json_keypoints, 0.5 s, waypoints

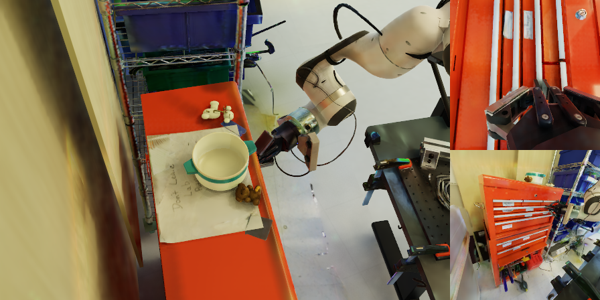R 736 -117 177, 85 52 -7, 8 1 100, 12. Camera 877 632 1296, -7 -58 -81, -99 11 0
{"arm": {"points": [633.2, -179.1, 185.4, 734.4, -117.1, 161.2, 736.8, -116.9, 193.1]}}

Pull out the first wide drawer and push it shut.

{"arm": {"points": [552.2, -184.1, 186.6, 653.3, -121.4, 168.2, 654.8, -121.2, 188.2]}}
